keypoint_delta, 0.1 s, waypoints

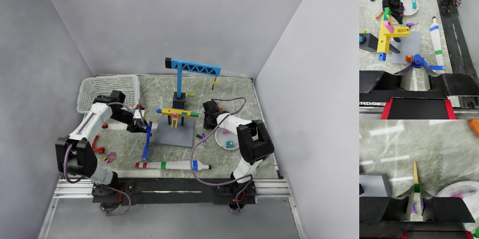R 191 934 499, 2 88 47, 99 3 -11, 15. L -146 769 399, 85 51 -10, -13 2 -99, 32. Camera 952, 2 86 50, 100 -2 0

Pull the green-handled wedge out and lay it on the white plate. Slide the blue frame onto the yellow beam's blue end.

R499501499517502497486501500 L503505498515479528507481465
